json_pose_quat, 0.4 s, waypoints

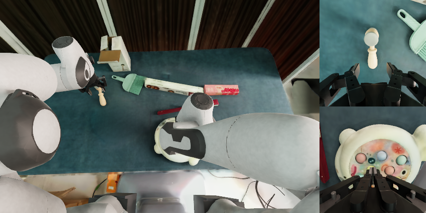R 338 -58 72, -4 14 -99, -96 -30 0, 1. L 542 352 109, -1 0 -100, 33 -94 0, 57. Camera 112 6 875, 41 3 -91, 3 -100 -2
{"right": {"position": [0.338, -0.058, 0.072], "rotation": [0.044, -0.803, 0.592, 0.057], "gripper": 0.001}, "left": {"position": [0.542, 0.352, 0.109], "rotation": [0.001, -0.986, -0.168, 0.003], "gripper": 0.057}}

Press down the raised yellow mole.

{"right": {"position": [0.341, -0.054, 0.088], "gripper": 0.000}, "left": {"position": [0.542, 0.352, 0.083], "rotation": [0.000, -0.985, -0.172, 0.001]}}
